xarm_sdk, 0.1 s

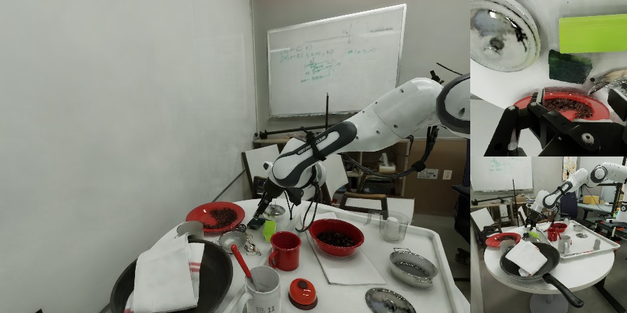R 843 -197 66, 51 11 -85, -26 96 -3, 81. Camera 456 480 497, 56 -79 -24, -83 -56 -7
arm.set_servo_cartesian([843.1, -197.2, 65.9, -177.9, 31.3, -163.6])
arm.set_gripper_position(824)

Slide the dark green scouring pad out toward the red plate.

arm.set_servo_cartesian([840.7, -195.3, 64.8, -177.8, 30.9, -163.7])
arm.set_gripper_position(829)
